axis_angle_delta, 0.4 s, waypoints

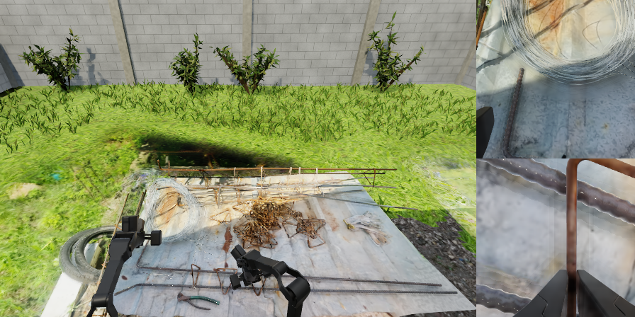R 268 -169 41, 23 -8 -97, 25 -96 14, 4. L 361 311 276, 77 -1 -64, -1 -100 0, 86. Camera -446 -78 1193, 84 -3 -54, -4 -100 0

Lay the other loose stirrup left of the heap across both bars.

right position: 0.0 0.0 0.0; gripper: 1.7
left position: 0.0 0.0 0.0
